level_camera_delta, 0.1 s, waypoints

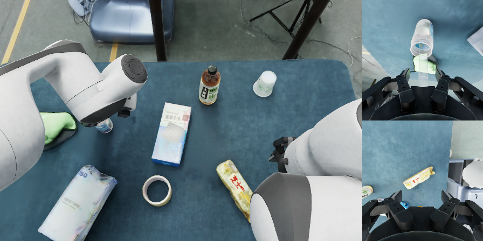R 203 567 93, -2 100 -1, -1 -1 -100, 85. L -306 720 333, -62 78 6, 2 9 -100, 56. Camera 883, -1 92 38, 100 1 0

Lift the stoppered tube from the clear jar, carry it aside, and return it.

L546414494500500500529
